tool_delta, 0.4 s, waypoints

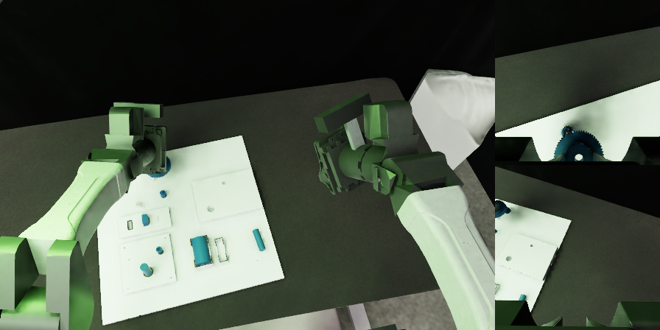R 155 627 349, -38 72 58, 84 2 54, 28. L -216 750 449, 4 74 67, 100 0 -7, 30. Camera 827, 0 86 51, 100 0 0

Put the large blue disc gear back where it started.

R500500500500500500500 L540597535486502514470
